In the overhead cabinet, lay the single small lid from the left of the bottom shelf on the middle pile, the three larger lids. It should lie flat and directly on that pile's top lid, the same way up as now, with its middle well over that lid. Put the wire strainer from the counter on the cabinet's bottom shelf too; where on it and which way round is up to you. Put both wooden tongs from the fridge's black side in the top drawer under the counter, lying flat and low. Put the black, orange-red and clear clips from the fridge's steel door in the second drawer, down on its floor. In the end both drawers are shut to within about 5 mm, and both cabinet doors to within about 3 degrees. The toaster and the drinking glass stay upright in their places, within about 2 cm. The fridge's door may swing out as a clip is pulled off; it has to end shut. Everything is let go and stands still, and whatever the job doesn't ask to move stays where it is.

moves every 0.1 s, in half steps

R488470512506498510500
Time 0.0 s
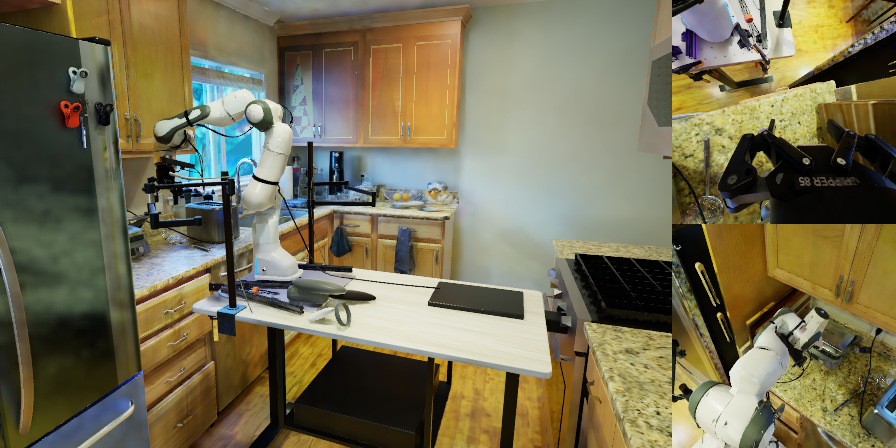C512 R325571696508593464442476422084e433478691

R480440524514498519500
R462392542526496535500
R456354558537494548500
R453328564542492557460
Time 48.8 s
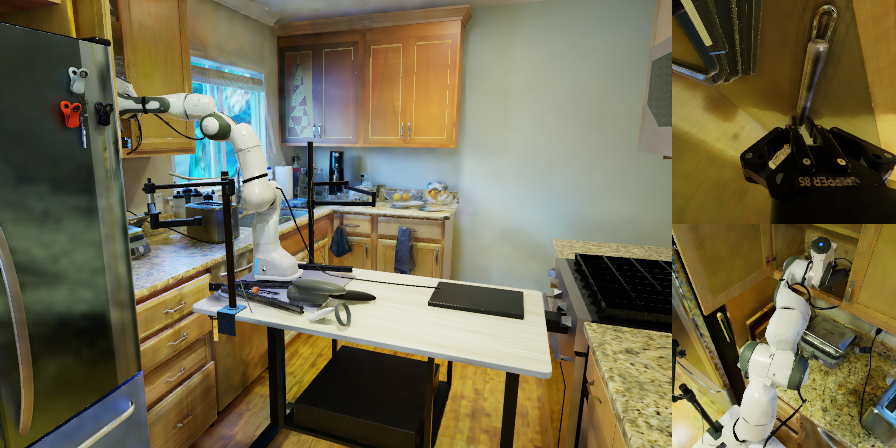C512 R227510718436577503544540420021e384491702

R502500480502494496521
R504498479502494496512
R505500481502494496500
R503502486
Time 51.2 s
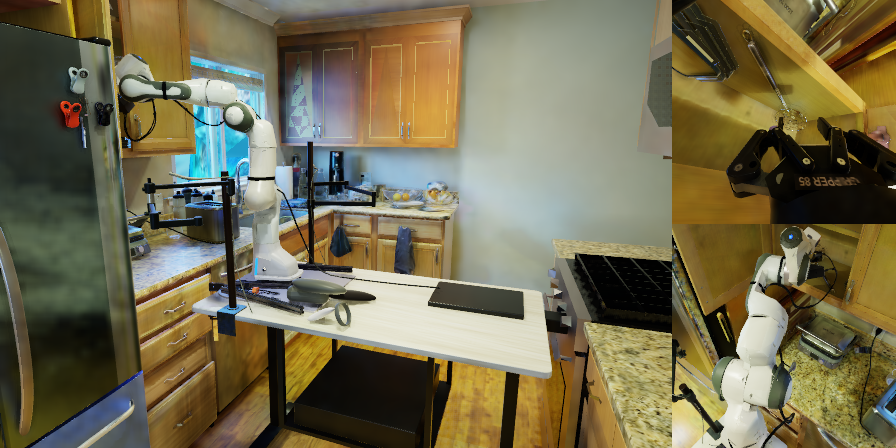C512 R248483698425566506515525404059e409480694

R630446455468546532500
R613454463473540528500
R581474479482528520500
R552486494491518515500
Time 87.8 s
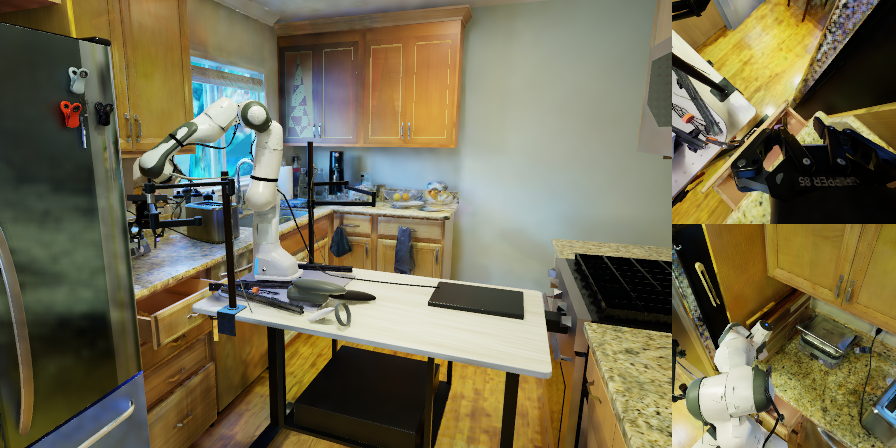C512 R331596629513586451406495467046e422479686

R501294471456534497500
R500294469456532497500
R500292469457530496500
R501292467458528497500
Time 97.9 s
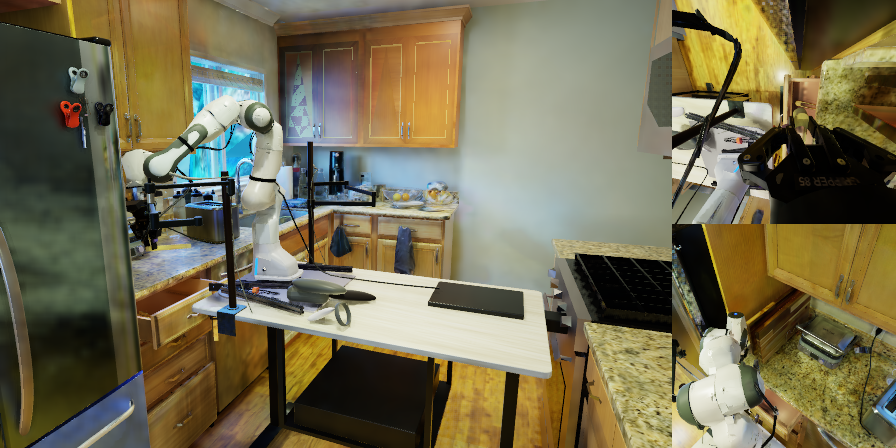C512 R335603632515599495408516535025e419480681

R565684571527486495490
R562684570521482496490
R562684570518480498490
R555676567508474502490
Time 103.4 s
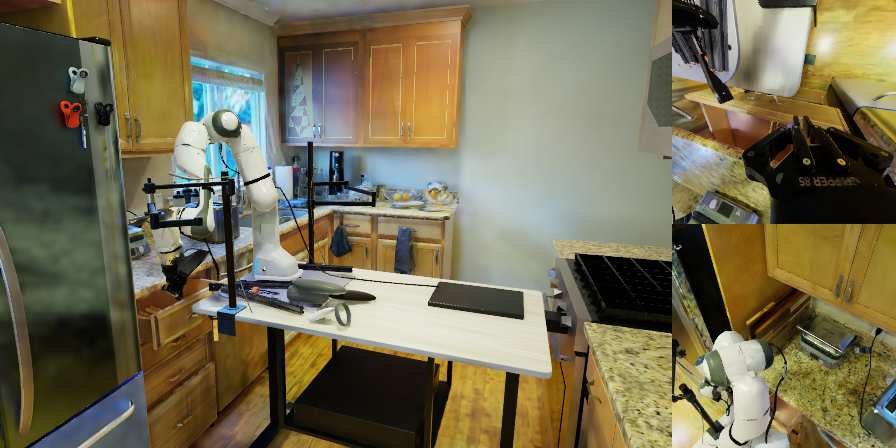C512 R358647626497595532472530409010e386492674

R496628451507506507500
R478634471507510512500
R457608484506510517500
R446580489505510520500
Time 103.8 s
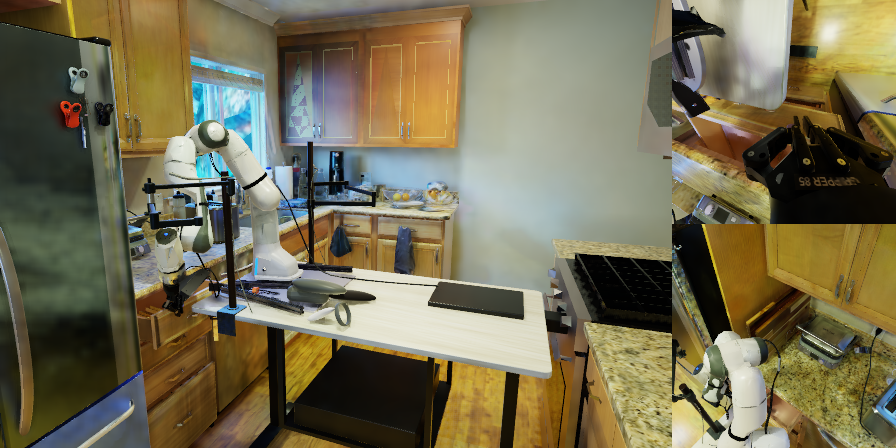C512 R356661625491593536468532411010e377502666

R430558494504510530500
R418544501505508539500
R397544512509508553500
R374546524513508563500
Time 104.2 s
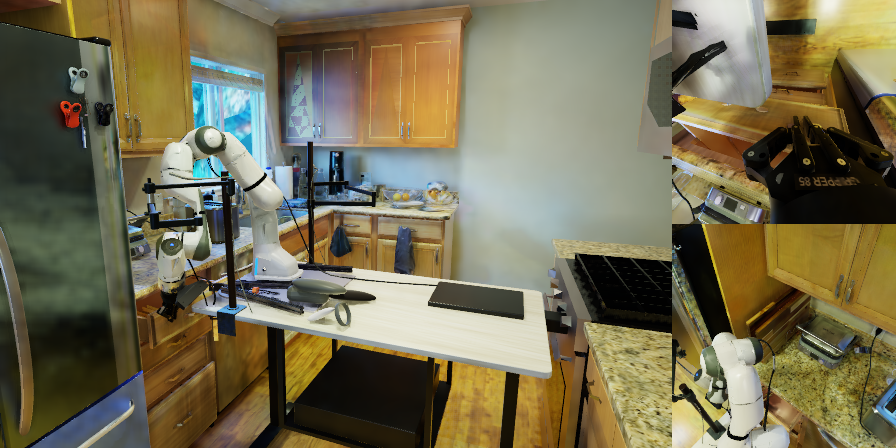C512 R347666627476589539460527413010e375507660

R362548531514508562500
R358552533515508559500
R364552532513506548500
R372552529512504542500
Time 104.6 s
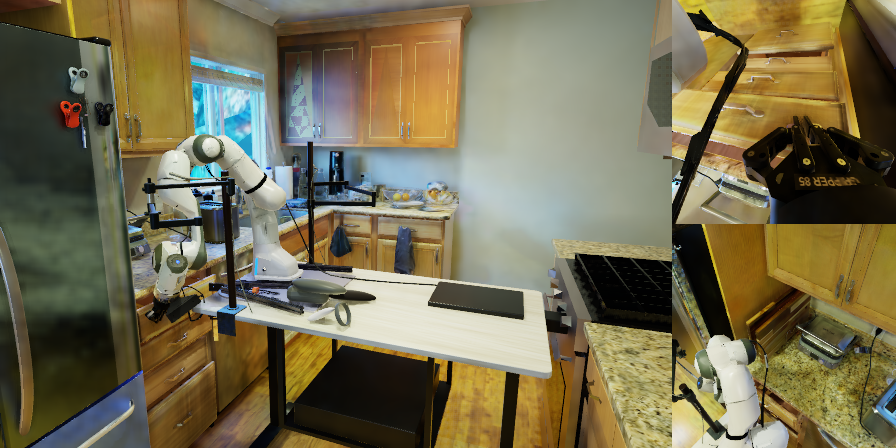C512 R330670633454576546451522416010e375513652

R396546522510502531500
R417542514507500524500
R434538508505500520500
R444534504503500517500
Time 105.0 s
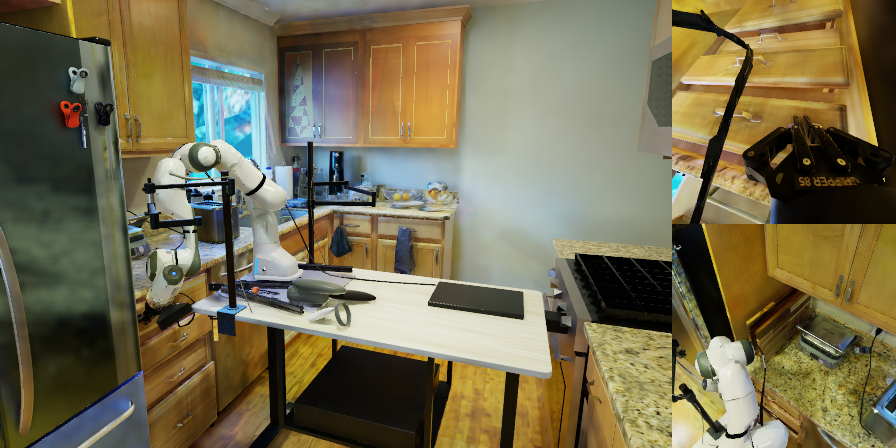C512 R320672637447570549448520417010e372519650

R450532503504500514500
R453530503503500512500
R461528501504500510500
R469526500502498508500
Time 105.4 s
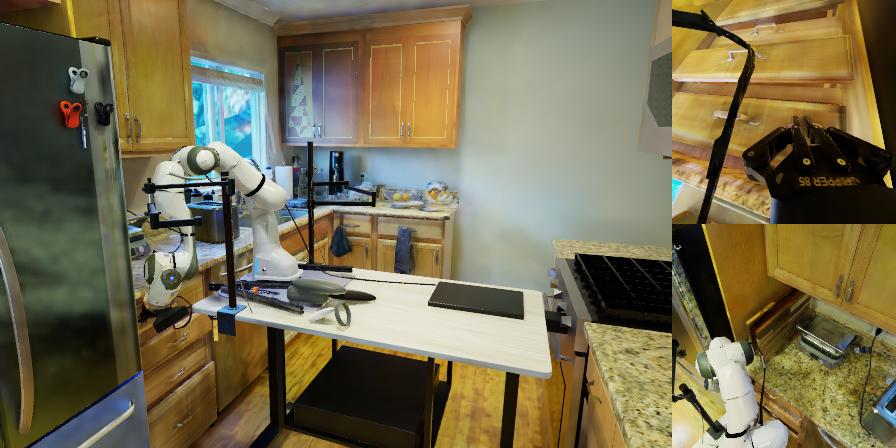C512 R316674638445567550447518417010e371521648

R477524497501498506500
R479522496501498506500
R479520496501500506500
R479520496501500506500
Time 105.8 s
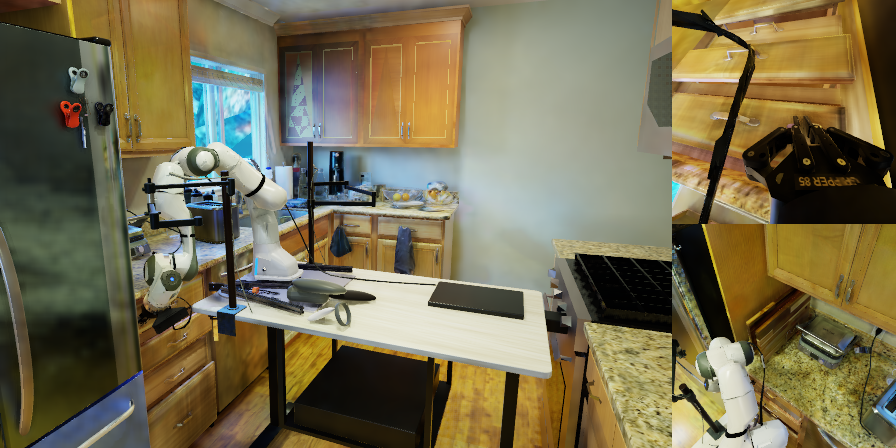C512 R316674638444566550447518417010e371522648

R480518498
R481514500
R482510502
R482508502
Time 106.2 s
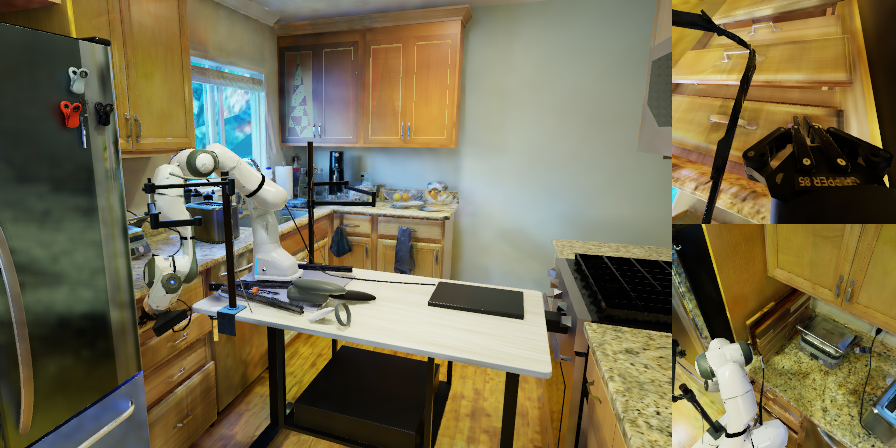C512 R315676637444566550447518417010e371524647

R483504503
R483504503
R484502505
R484502505
R484502505
R500508496497500495500
R518514487494500487500
R526532482488498477500
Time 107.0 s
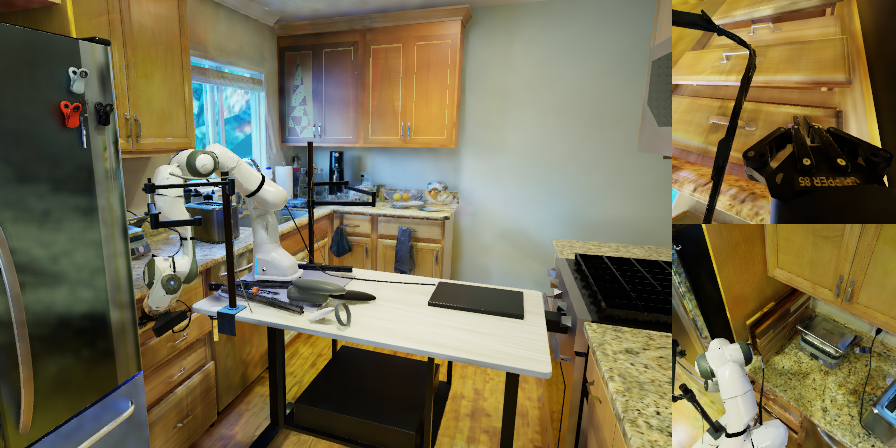C512 R315677636444566550447518417010e371525647

R536550475484496466500
R524566485481496462500
R510572494482496464500
R498572497486498469500
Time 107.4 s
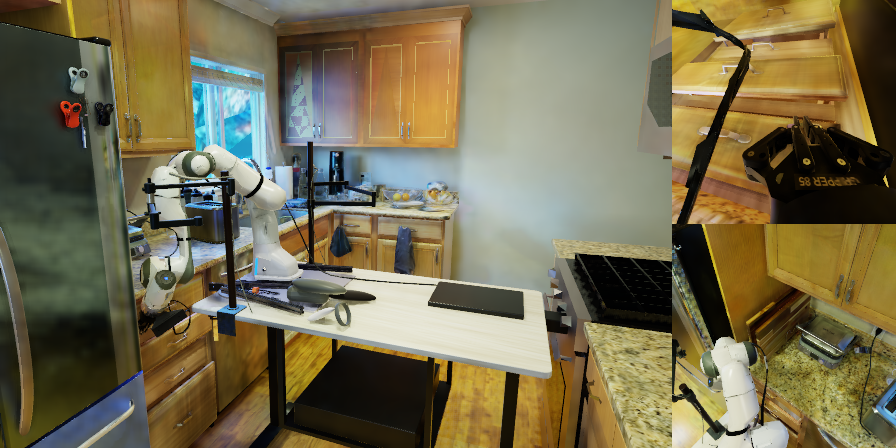C512 R315684636452576544451518415010e367527650

R492570498487498475500
R492564495488496481500
R487560494491496485500
R508552483487496480500
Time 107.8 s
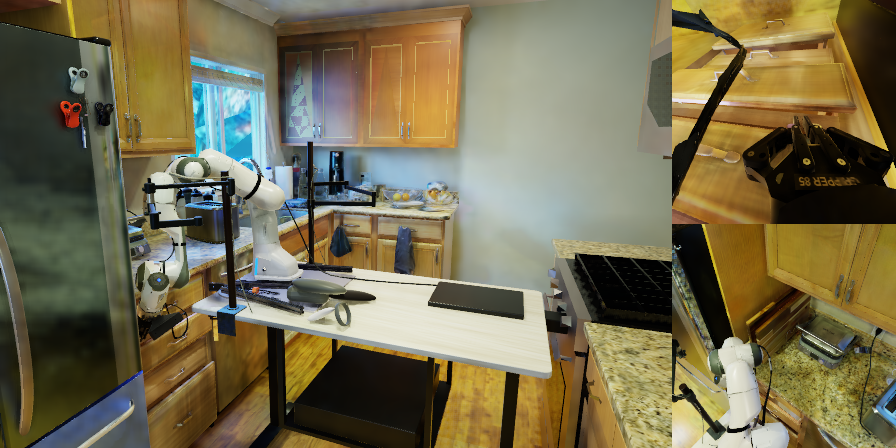C512 R313691638458581541453519414010e362532653

R529544471487496475500
R566532455485496467500
R595522441481498462500
R622516432479500459500
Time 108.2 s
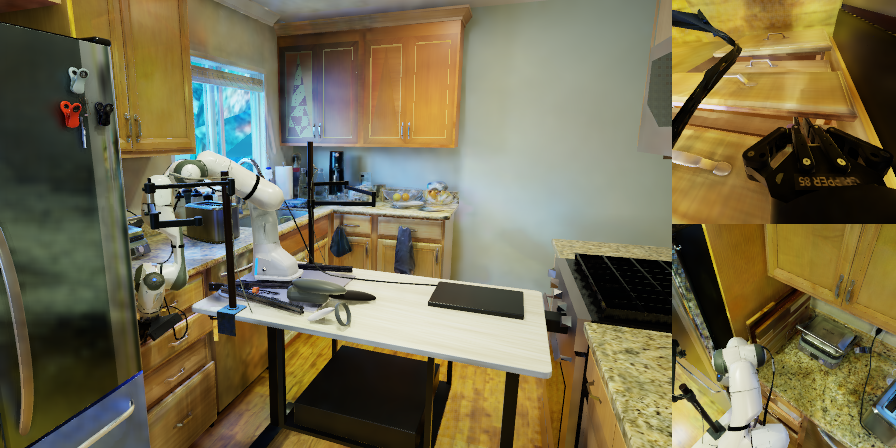C512 R315695636465586537456520413010e360534656

R648514423478500457500
R651512428479498461500
R648506435482498467500
R629502447485500472500
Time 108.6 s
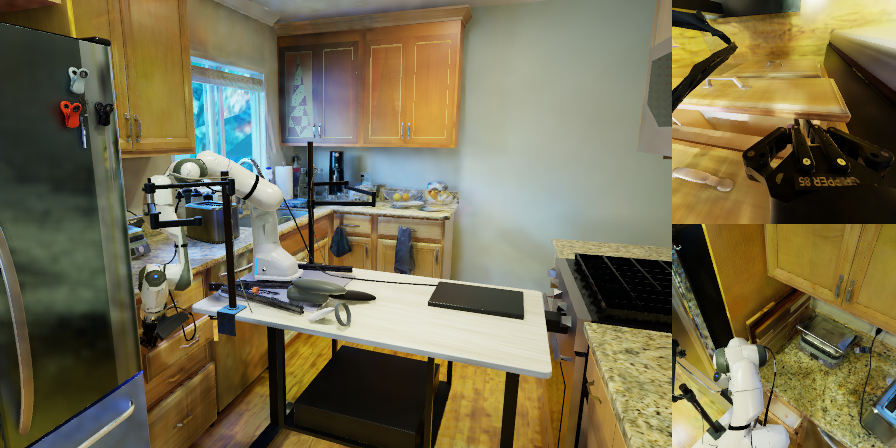C512 R328697628476592531459519411010e359534657

R610496458487500475500
R583494470490500480500
R563490480492500484500
R550490486493500485500
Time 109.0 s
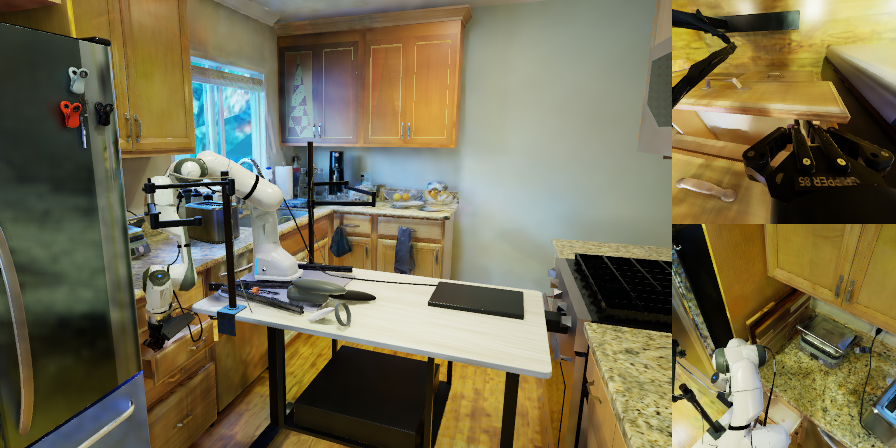C512 R334698625480594529460519410010e360534656

R545488486494502487500
R545488486494502487500
R545488486493502488500
R542488488494500490500
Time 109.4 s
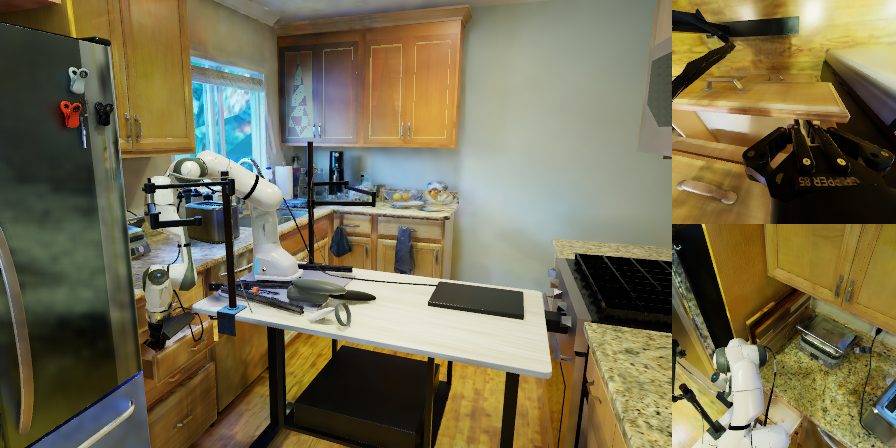C512 R336698625483595528460519410010e359533657

R534490491496500493500
R523492495
R509494499
R497498502
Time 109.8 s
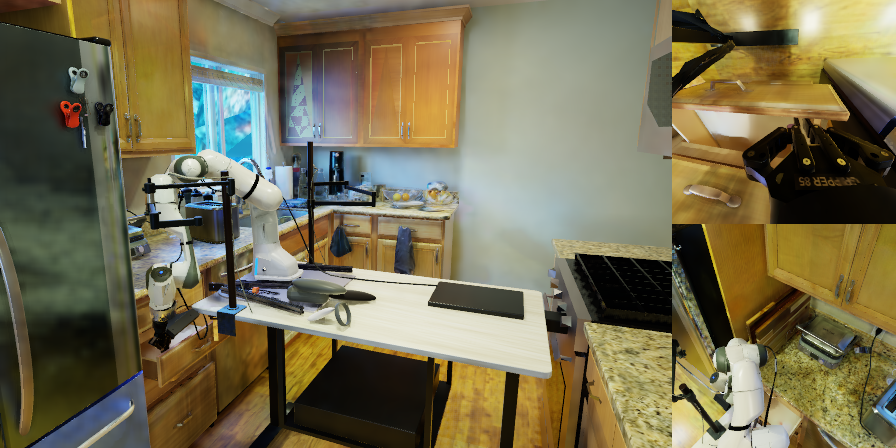C512 R341697623486596526460519410010e360532658

R490500504
R488502503
R488502503
R488502503
R488502503
R488502503
R488502500
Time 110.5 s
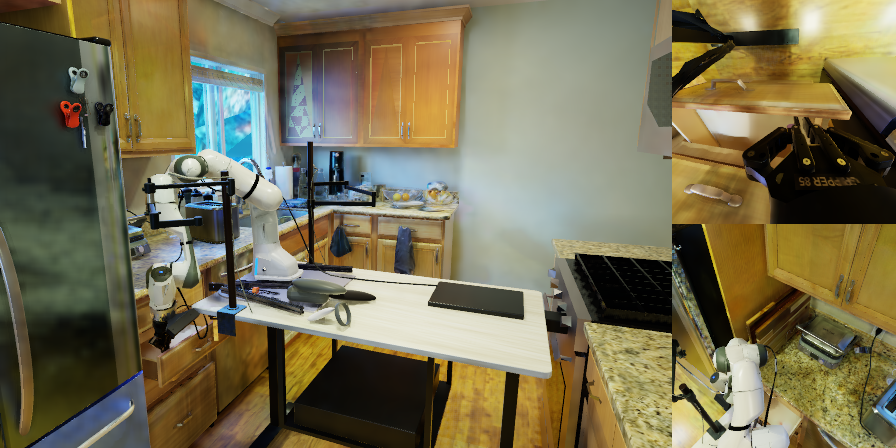C512 R341697624486595526460519410010e360532658

R490500499
R493500497
R496502498
hold
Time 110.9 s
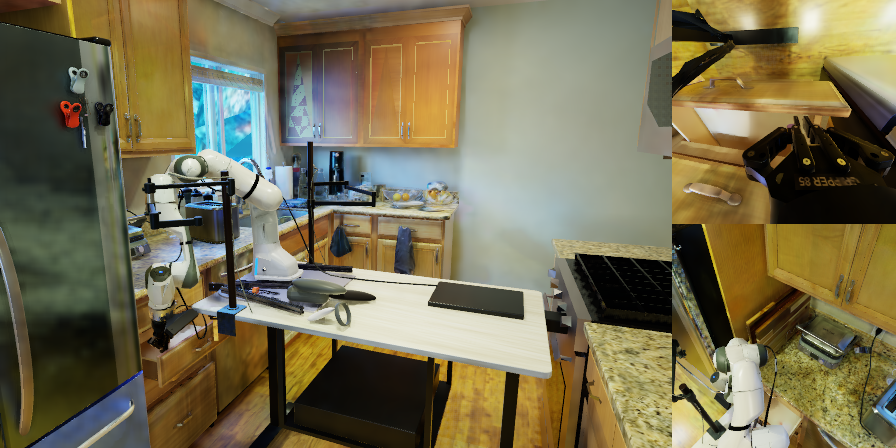C512 R340696624485595526460518410010e360531658

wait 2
R494484506500502500500
R490464513501504497500
R498432504491512496500
R511404495480518494500
R521362499480516494500
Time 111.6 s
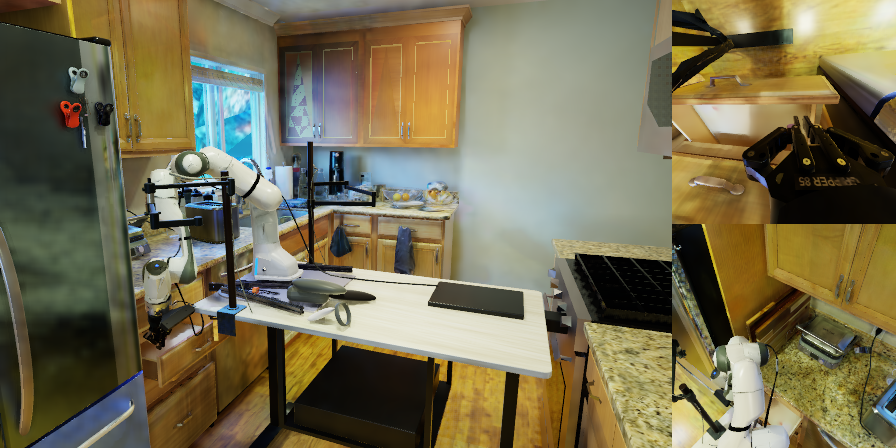C512 R338690622487597522455514412010e361526661

R520328509481512493500
R511304526490508495540
R505292539494504494540
R499292552498502497540
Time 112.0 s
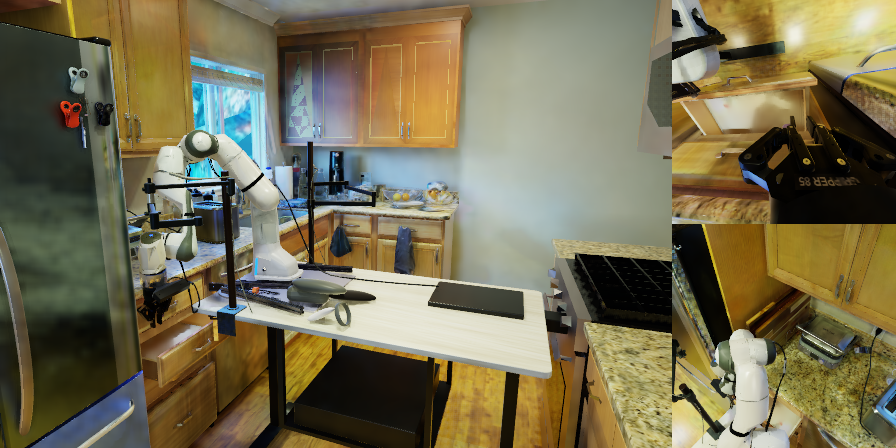C512 R336665621491598515451509413026e370507671

R498296562503502498540
R495302569506500499535
R494304570509500499526
R492306568509498499517
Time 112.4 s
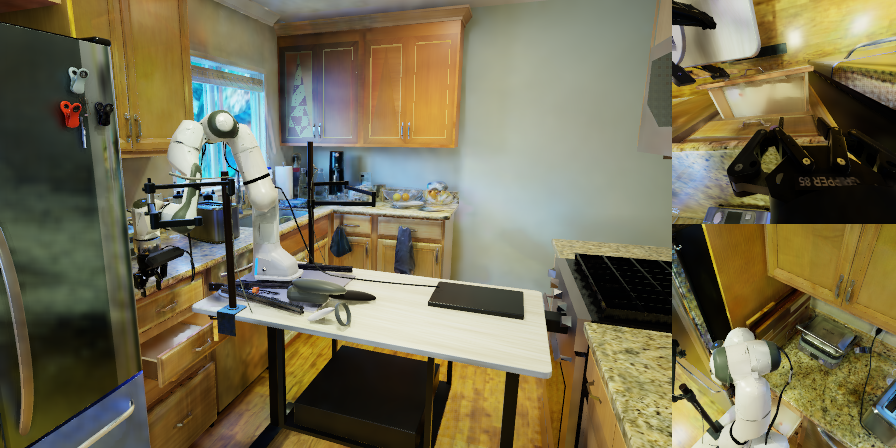C512 R332637626493599515450509414062e388490681

R492308568510498501508
R494308562511496503500
R496310559511496503500
R502310548510496505500
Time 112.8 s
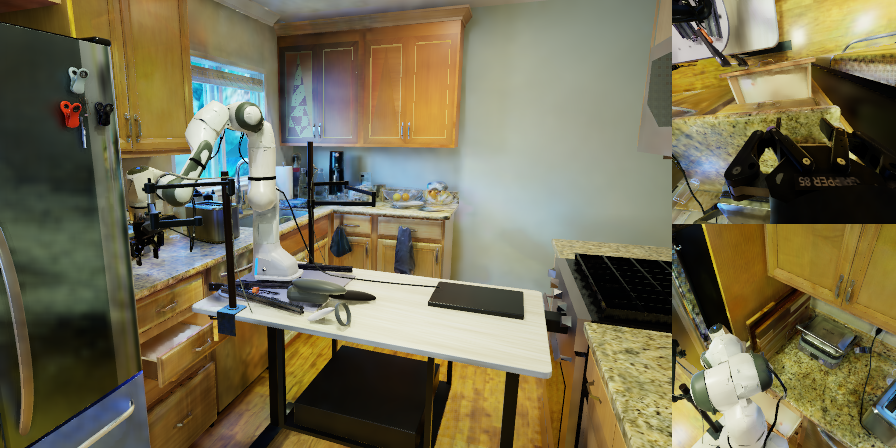C512 R329610632493598518451512414065e412481682

R501308537510494508500
R506308525508492509500
R509308515507492512500
R520310502506490513500
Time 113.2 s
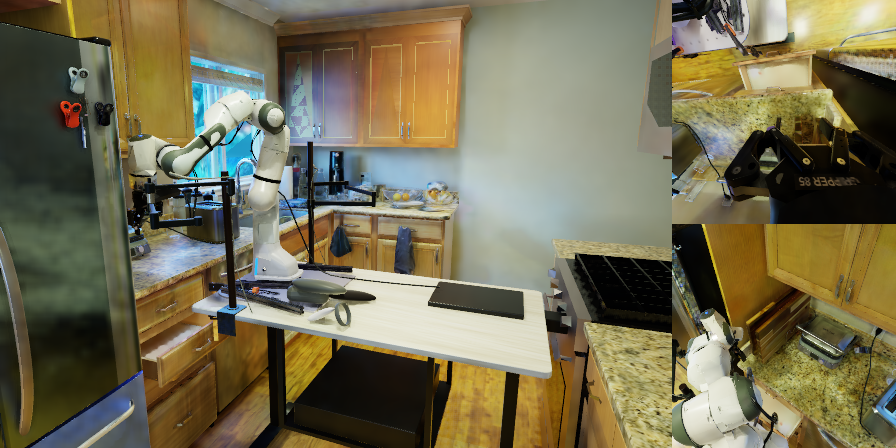C512 R329582634486597521453512413065e433479682

R529312489507488515500
R541318475507486519500
R549324465506484522500
R561334451507480526500
